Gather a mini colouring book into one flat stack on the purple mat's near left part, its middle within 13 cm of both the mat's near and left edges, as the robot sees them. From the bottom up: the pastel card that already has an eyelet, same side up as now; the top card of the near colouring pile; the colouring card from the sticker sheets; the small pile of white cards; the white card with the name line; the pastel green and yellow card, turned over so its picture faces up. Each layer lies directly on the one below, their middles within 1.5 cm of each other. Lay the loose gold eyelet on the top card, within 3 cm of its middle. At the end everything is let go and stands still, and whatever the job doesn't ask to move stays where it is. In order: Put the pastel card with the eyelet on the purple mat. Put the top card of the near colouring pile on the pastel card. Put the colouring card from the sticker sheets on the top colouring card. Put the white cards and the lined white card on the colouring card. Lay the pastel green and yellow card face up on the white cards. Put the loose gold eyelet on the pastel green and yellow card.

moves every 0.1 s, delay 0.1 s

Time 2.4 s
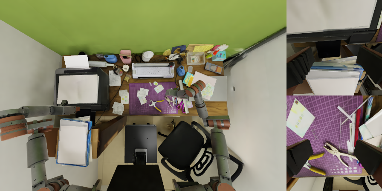C585 R562710272492600505596509474072e616672220 L386660243501600500600499497072e335639217

R465511511499522495500e464484511
R469510511500520494500e466483509
R473508510502519494500e467482508
R478505510504519493500e471483506
R483504509504517493500e472483504
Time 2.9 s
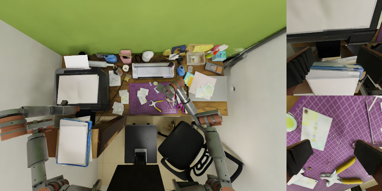C585 R545717279506600506577500437072e598664225 L386660243501600500600499497072e335639217

R486502509505514494500e476485503
R490501509505512495500e480487502
R493499507504510496500e484489501
R495499505503507497500e489492501
R496499503502503499500e494495500
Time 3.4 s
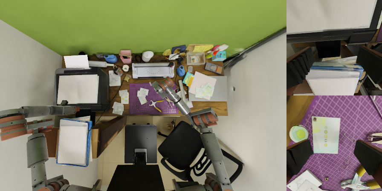C585 R540718283517598511560499420072e587657227 L386660243501600500600499497072e335639217

Re499499500
hold
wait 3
R499507503500501500500e496501499
R497519509500503500500e488502497
R497520508e487502497
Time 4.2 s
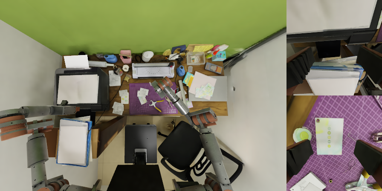C585 R539720285519597513557500418072e585656226 L386660243501600500600499497072e335639217

R498510502e494501499
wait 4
R500501500
R500502500
R500502500
R501502501
R501503500
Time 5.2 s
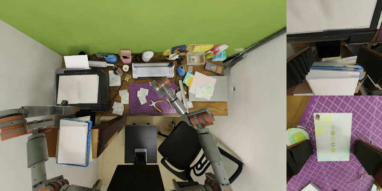C585 R538724287519597513555500417072e582656226 L386660243501600500600499497072e335639217

R500502500
hold
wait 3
R500501500500500500495
R500501500500500500495
R500501500500500500495
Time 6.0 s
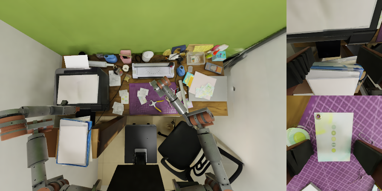C585 R538724287518597513556500417069e582656226 L386660243501600500600499497072e335639217

R501501500500500500495
R500501500500500500495
R500501500500501500495
R500501499500501500495
R500501500500500500495
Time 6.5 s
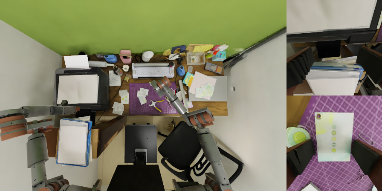C585 R538724287519597513556500417063e581656226 L386660243501600500600499497072e335639217

R501501500500500500495
R501501500500501500495
R500501500500501500495
R500500500500500500495
R500501500500500500495
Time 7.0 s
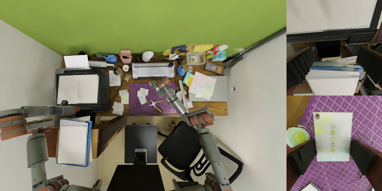C585 R538724287518597513556500417059e581656226 L386660243501600500600499497072e335639217

R501501500496501506507
R501500500492501512500
R501500500491500513500
R502501500491500513500
R502501500495501508500
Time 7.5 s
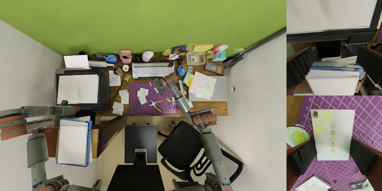C585 R538724287502600502556500417059e585656227 L386660243501600500600499497072e335639217

R502501500
R501495500
R500488500
R493484494
R486482488
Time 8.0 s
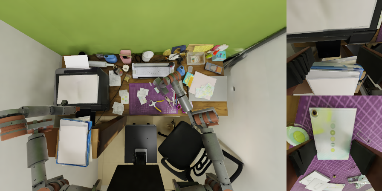C585 R538721286498600498556500417059e587655227 L386660243501600500600499497072e335639217

R484483487
R485483487
R491490493
R498498499
hold
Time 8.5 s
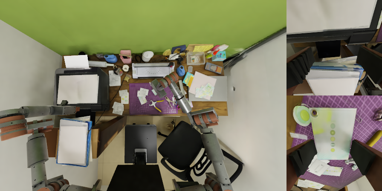C585 R531713281498600498556500417059e586654227 L386660243501600500600499497072e335639217

hold
R499500500e499500500
R497500499500497500500e499500500
R495501497500492501500e498500500
R492501496500489501500e497501499
R490501495501487500500e495500499
R487502493501484500500e495501499
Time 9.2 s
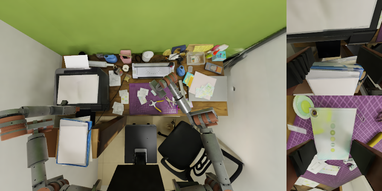C585 R529714279497600498566501425059e585655227 L386660243501600500600499497072e335639217

R486502492501481500500e494501498
R484502490501478501500e494502498
R483503489502476501500e494502498
R482503488502475500500e493501498
R481503487501473500500e490500498
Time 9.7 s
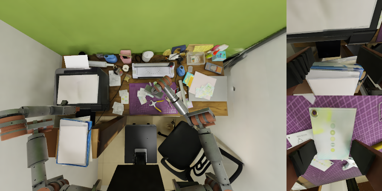C585 R522715275497600500589503454059e582655226 L386660243501600500600499497072e335639217

R479503486501472501500e490501497
R479503485502471501500e491502497
R479503484502470500500e491501497
R479503483502469500500e490501497
R479503482502468501500e491501497
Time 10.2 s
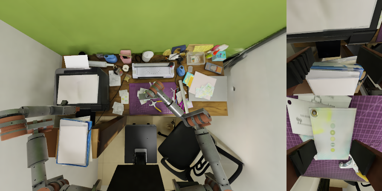C585 R510717266496600500599504515059e577656225 L386660243501600500600499497072e335639217

R479503481502469501500e491501497
R480504481502470500500e490501497
R481504481502469500500e490501496
R482503481502470500500e491501497
R483503481501472500500e491500497
